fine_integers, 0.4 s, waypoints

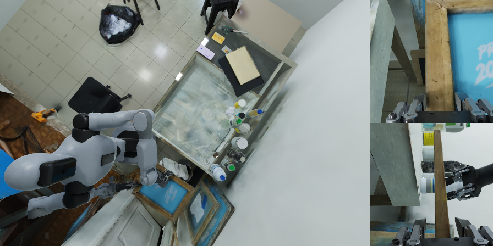R 267 -221 83, 97 24 -1, 1 -1 100, 43. L 499 -154 87, 43 -24 -87, -49 -87 0, 41. Camera 565 200 1227, -1 6 -100, 100 8 0
26711,-22130,8341,10956,13908,13892,4317,49897,-15360,8743,28246,-7340,7459,4121

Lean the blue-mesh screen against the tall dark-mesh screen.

27134,-21985,8368,10962,13908,13895,0,49893,-15383,8774,28238,-7333,7455,0
